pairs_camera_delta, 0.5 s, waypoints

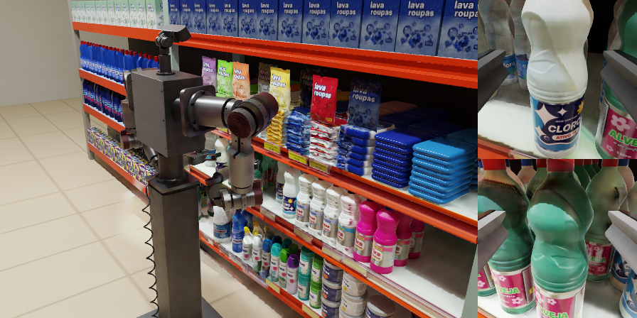R 54 6 1981, 45 -23 86, 89 16 -42, 75. L -131 -34 2197, 59 -20 79, 81 20 -55, 72. Camera 892, 0 -94 -34

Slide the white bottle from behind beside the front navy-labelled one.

R: position x=+113 y=+57 z=-43 rotation rx=-0.8 ry=+22.5 rz=+8.8 grip=+1 | L: position x=+0 y=+0 z=+0 grip=+1
